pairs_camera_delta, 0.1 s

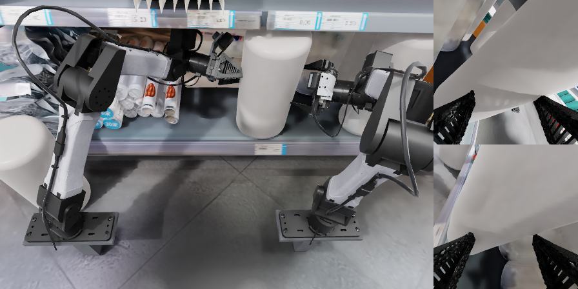R 223 -161 779, -83 -24 50, 17 -97 -19, 94. L 67 -189 785, 96 29 -5, -8 7 -99, 94. Camera 721, 4 -58 -81

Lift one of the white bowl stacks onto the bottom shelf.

R: position x=+12 y=+33 z=-7 rotation rx=-0.3 ry=+0.7 rz=+4.3 | L: position x=-6 y=+2 z=+7 rotation rx=-0.2 ry=+0.3 rz=-1.3
